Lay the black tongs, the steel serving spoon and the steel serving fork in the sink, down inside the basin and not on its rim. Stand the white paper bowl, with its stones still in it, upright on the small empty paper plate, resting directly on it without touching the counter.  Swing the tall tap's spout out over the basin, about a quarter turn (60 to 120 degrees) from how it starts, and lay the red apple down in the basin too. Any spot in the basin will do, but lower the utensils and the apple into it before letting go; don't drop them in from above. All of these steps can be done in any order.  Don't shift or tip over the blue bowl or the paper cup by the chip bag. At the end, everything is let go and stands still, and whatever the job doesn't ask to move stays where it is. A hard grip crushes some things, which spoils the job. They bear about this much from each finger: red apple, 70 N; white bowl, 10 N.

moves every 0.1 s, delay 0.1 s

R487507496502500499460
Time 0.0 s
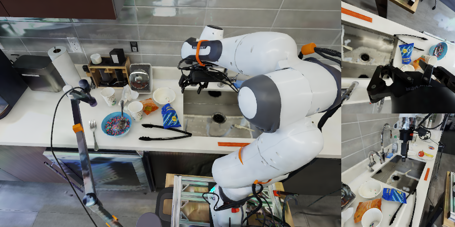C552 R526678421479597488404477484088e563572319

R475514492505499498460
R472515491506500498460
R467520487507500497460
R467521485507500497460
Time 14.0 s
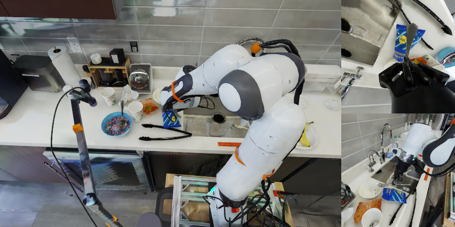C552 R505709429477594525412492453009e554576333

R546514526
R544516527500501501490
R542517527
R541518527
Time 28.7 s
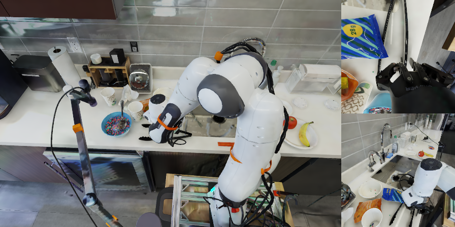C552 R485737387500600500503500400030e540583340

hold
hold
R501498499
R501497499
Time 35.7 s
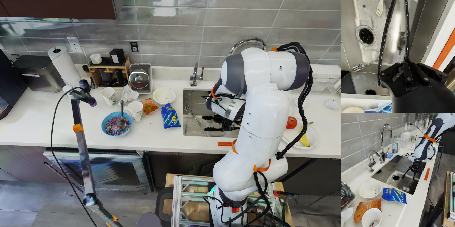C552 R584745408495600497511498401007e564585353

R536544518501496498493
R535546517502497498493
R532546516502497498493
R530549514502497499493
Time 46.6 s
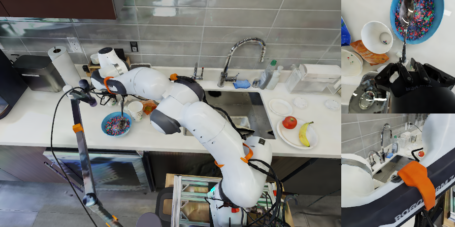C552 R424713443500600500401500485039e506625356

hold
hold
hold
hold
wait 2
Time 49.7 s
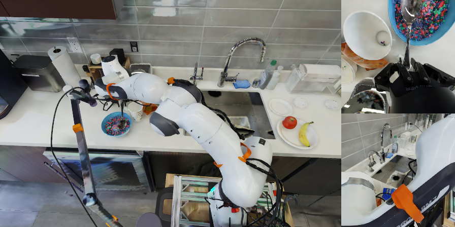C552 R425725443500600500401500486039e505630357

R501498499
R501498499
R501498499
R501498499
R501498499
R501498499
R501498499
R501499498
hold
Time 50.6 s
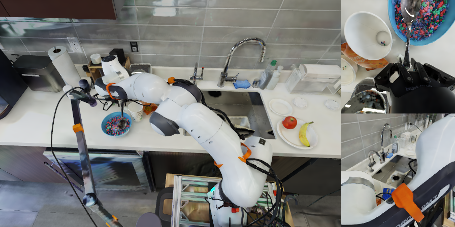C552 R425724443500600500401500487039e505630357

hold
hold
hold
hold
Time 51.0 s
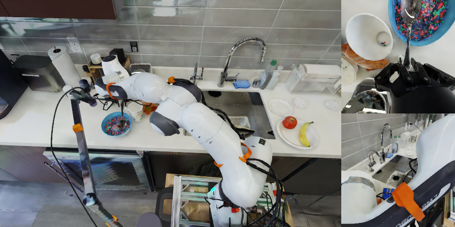C552 R425725442500600499401500487039e505629357

hold
hold
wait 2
R500500502500500500461
R500501501500500500461
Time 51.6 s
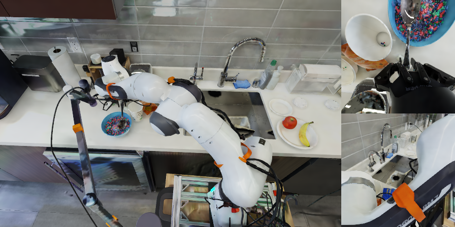C552 R425725442500600500401500486036e505629357

R500501501500500500464
R500501501500500500474
R500501501500500500477
R500501501500500500477
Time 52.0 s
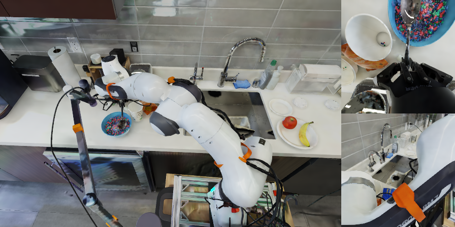C552 R425724442500600500401500486023e505628357

R500484500500499499477
R499467499500498499490
R506448496499493499490
R515433492498488497490
R531440492497485496490
R545453492497485495490
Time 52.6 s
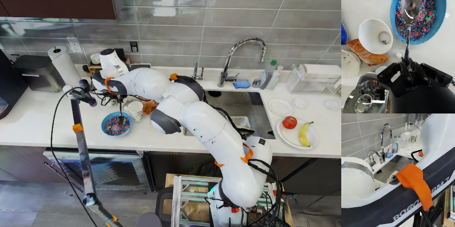C552 R425710442498600500402498480023e507622355

R553469493497486495490
R559484493497487495490
R561491494498488496490
R559494496499488497490
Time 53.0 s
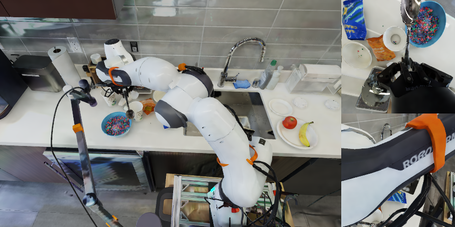C552 R438703442501600497405500469023e513611353

R558496498500489498490
R557497498500489498490
R556498499500490499490
R556499500501490499490
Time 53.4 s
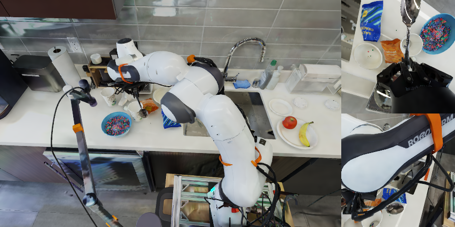C552 R453703442503600496408501461023e519602351

R555500502501490499490
R554500502501490499490
R554501503501490499490
R553502504502490500490
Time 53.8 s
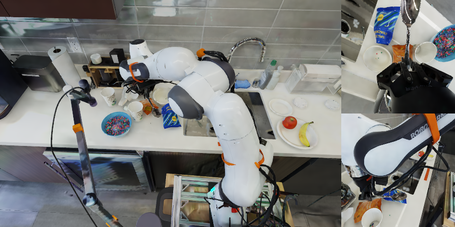C552 R468705443503600495411500454023e524596350

R552502504502491500490
R552502504502491500490
R552503505502491499490
R551503505502491499490
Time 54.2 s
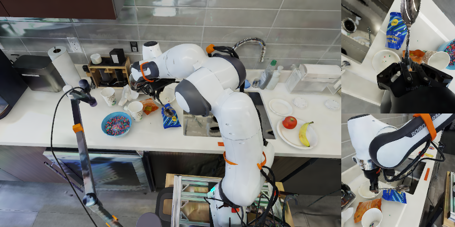C552 R483708444503600495415500448023e530592349

R551504506502491499490e524487500
R551504506502491499490e524488501
R549504507502491500490
R548505507502490500490
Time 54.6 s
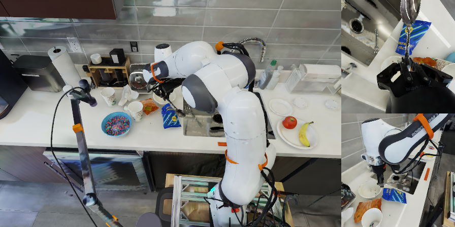C552 R498712445504600496418501443023e535590349

R547506506502490500490
R546507506502490500490
R545509506502490500490
R546510507502490500490
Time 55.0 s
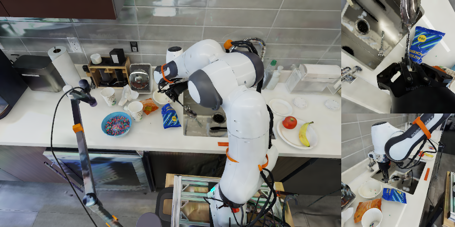C552 R512716445504600496423501437023e539588351

R545511508501491500490
R545512508501491500490
R544513508502491500490
R543515509502491500490
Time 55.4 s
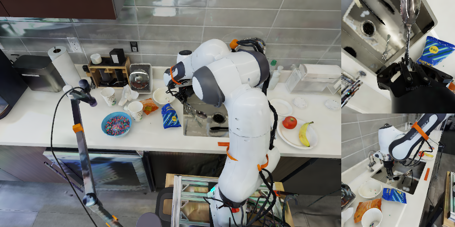C552 R526722445504600496427501431023e543588352

R542517508502490500490
R541520509501490500490
R540522510501490500490
R540525512501491500490
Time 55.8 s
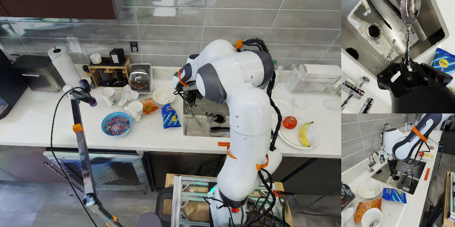C552 R539727445505600497433501426023e546589355

R539527512501491500490
R538528513501491501490
R538529513501490501490
R538529513501490501490
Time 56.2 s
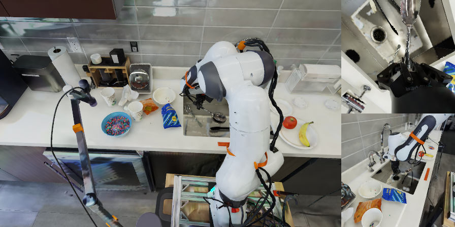C552 R551735444506600497440501420023e548591359

R538528513501490500490
R538528514501489500490
R539528514501489501490
R539528515501489501490
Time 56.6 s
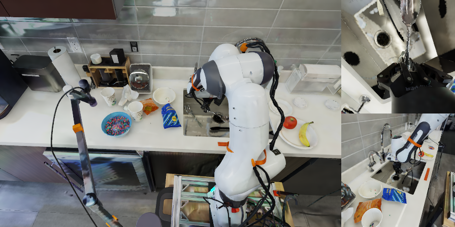C552 R563743444507600497447501415023e552595364

R540528516501489501490
R541527518501489501490
R540527519501489501490
R541527520501489500490
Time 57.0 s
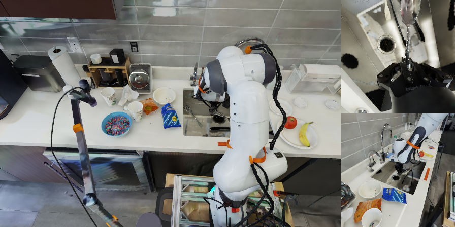C552 R576750444507600496456500410023e557599369

R542528521501488500490
R542528521501488500490e528527523
R542530521501488500490e530529523
R543531521501488500490
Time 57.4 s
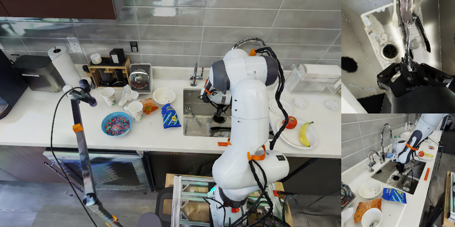C552 R587757445507600497465499406023e563604374

R544531521501488500490
R542534521501488499490
R540536521501488499490
R536536520501489499490
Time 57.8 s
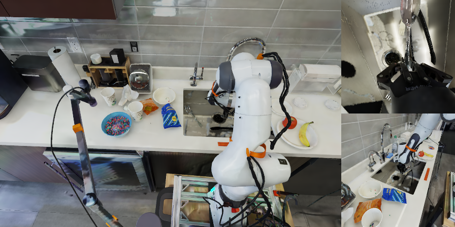C552 R599764446508600497474499403023e570611379

R528531519501491499490
R521529518501493499490
R515526518501494500490
R512525517501495500490
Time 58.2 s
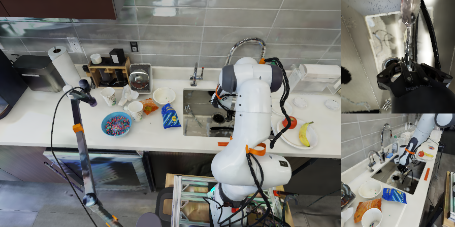C552 R605772446508600497479498402023e574617382

R511522516502495500490
R511520516502496499490
R511518515502496499490
R510516514501497499490
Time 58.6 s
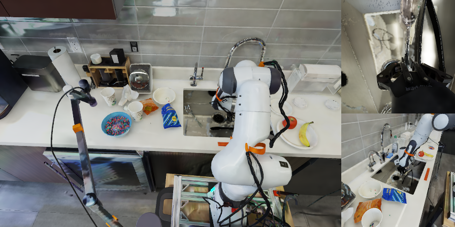C552 R606777447508600497481499402023e576621384

R510515514501497500490
R510515514501497500490
R510513513501497500490
R509511513501497500490
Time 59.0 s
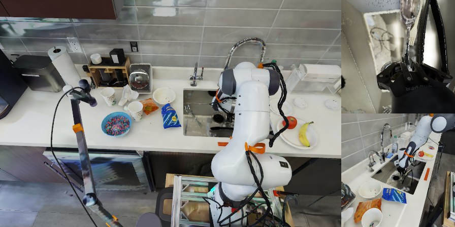C552 R607779448508600497482498402023e576624385

R507508512501497500490
R506506512502497500490
R506505512502497500490
R506505511502497500490
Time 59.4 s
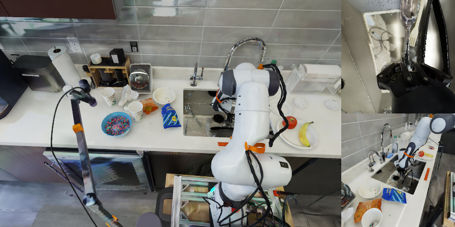C552 R608780448508600497483499402023e577625385

R506505509
R505504507
R502503504
R500502502
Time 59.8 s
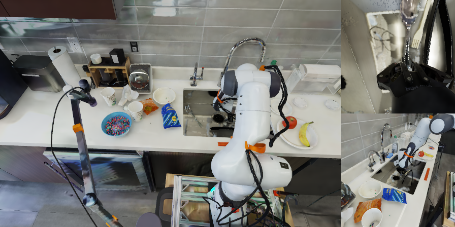C552 R610781450508600499484500401023e579627385

hold
R498499499
R499499499
R499499498
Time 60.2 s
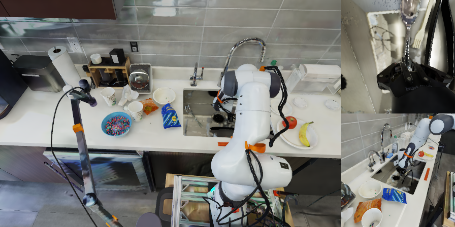C552 R609782451508600499485500401023e579627386

R499499498
R499499498499500500514
R499499498499500500509
R493482498500504501509
R488465498501507502500
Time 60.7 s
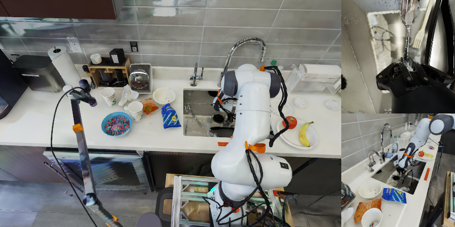C552 R609782451508600499485500401032e579626385

R475452498502515504500
R463443495503522507500
R453444490503527509500
R449449486502529511500
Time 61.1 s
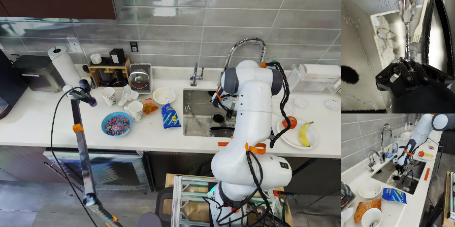C552 R603771455505600504471505405031e577619382

R449455483501529512500
R450460483500529512500
R452463483500529512500
R452464484499530512500
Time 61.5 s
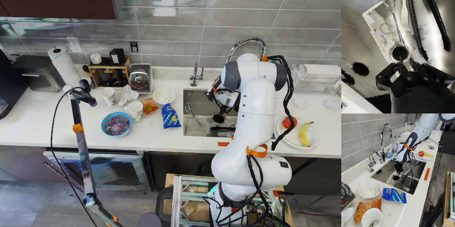C552 R589761455496600508447504415031e573609378

R451464485499530513500
R451464486499530513500
R450463486498529513500
R450462486498529513500
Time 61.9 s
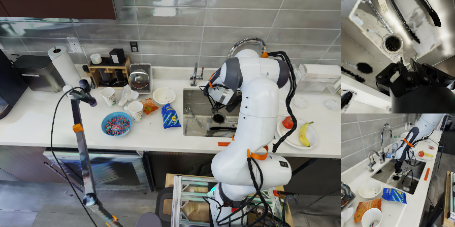C552 R576753454488599511426498433031e571603373

R450461486497529514500
R449460486497529514500
R449460486496528515500
R449460486495528515500
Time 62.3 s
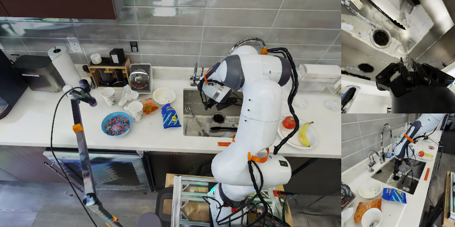C552 R561744455480597516412489454031e567597368

R449461486495527516500
R450462486494527516500
R451464487494527516500
R452466487493527516500
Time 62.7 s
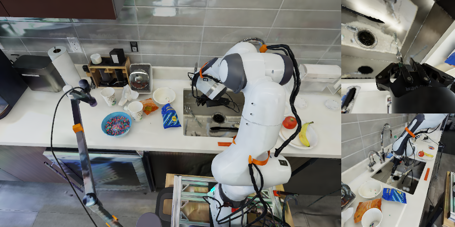C552 R547735454471594520406476478031e565592363

R464474488494520513500
R464475488493519513500
R462475489493520514500
R470479490494517512500
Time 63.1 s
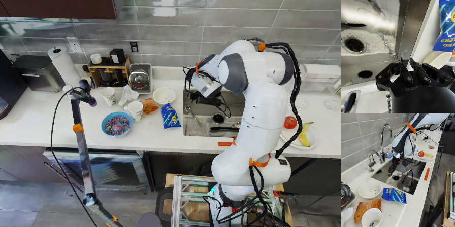C552 R537729454465591523406465497031e563589360

R464477491493518513500
R461476491492520514500
R467479491493516512500
R463479493493516513500
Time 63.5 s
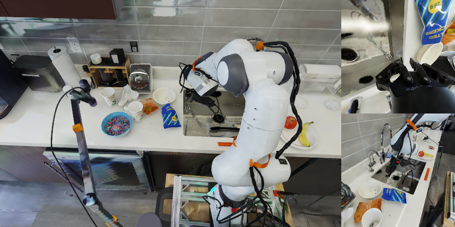C552 R528724454460588525411456514031e561588358

R463479494493517514500
R465481496493516513500
R467484498494514512500
R470487501495511510500
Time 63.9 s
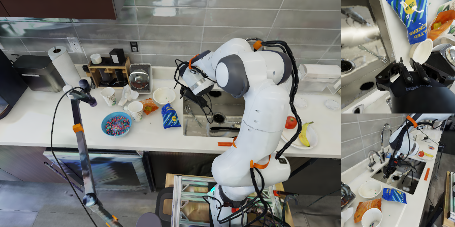C552 R519720454456586527418449527031e559587356

R473490502496510509500
R477492502496508508500
R480494502496507507500
R482496502496507506500
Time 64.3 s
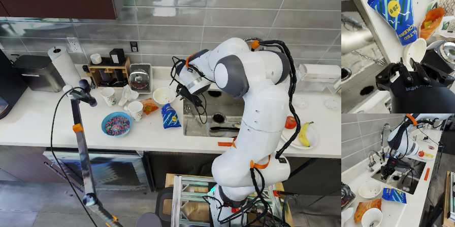C552 R513718455453584527423446533031e558587356

R483498503497506506500
R482499503497506506500
R483499503497506505500
R485500503497506505500
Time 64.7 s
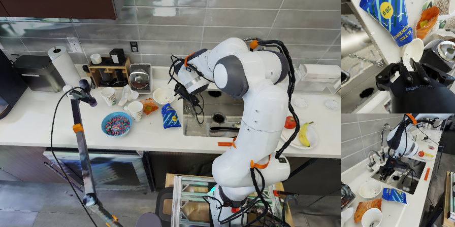C552 R510718455452583528425444536031e557587356

R488500503497505504500
R491500502498504503500
R493501502498504503500
R494501502498503503500
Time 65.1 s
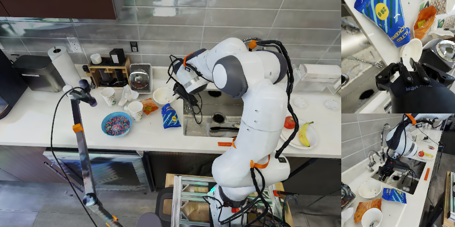C552 R509717455451583528426444537031e557587357

R494501502498503503500
R494500501499503502500
R496500501
R498500500
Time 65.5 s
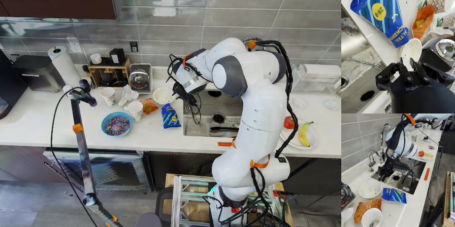C552 R507718456450582528429443540031e557588357

hold
hold
hold
hold
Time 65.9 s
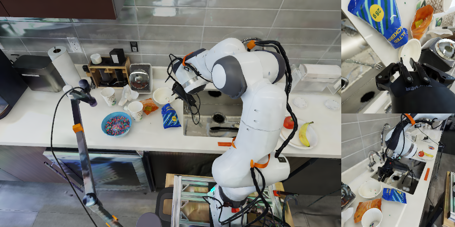C552 R507718456450582528429443541031e557588357

hold
hold
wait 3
R499514501
R498525501
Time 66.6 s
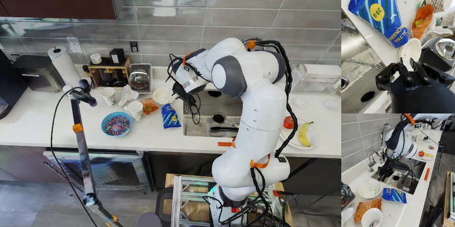C552 R507718456450582528429443541031e556589358

R498527502
R494528505
R490524508
R487520510
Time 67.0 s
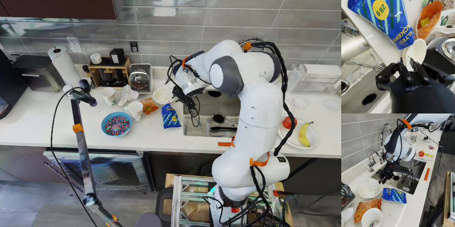C552 R507726456451582528429443542031e556592362

R487516510
R488514509
R490511507
R491510506
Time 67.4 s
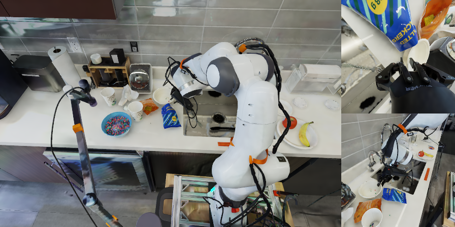C552 R504730458451582528429443542031e554595365

R492509506
R492509506
R493508505
R494505504
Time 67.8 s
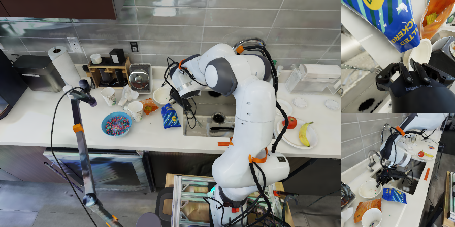C552 R503733459451582528429443542031e554597367

R496503503
R497501503
R497500502
R497500502
